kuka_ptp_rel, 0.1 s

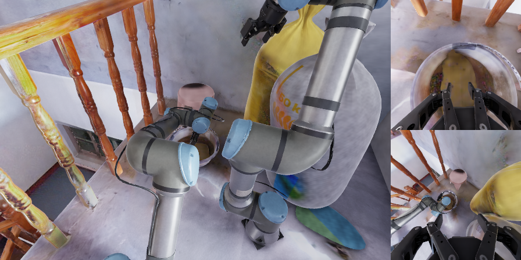R joints 46 -100 42 -50 -69 -43, 373 -354 722, 48 3 -88, 3 -100 -2, 87. L joints -127 -127 -73 -70 108 -98, 546 -169 121, 20 27 -94, 86 -50 4, 46. Camera -278 136 997, 69 -28 -67, -37 -93 0

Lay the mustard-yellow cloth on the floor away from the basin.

L: PTP_REL {A1 -0.02, A2 0.27, A3 -0.60, A4 0.61, A5 0.04, A6 -0.02}
L: GRIP(46.1)
